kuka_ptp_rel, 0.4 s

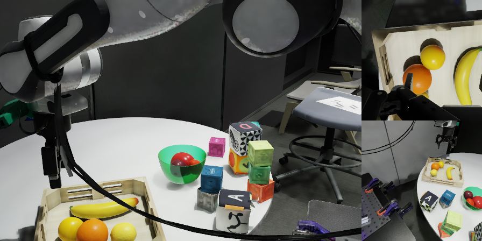R joints 23 50 -34 -80 30 121 136, 729 -17 170, 0 0 -100, 48 -88 0, 88. Camera 234 547 570, 32 -88 -35, -94 -34 0

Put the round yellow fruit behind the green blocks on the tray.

END
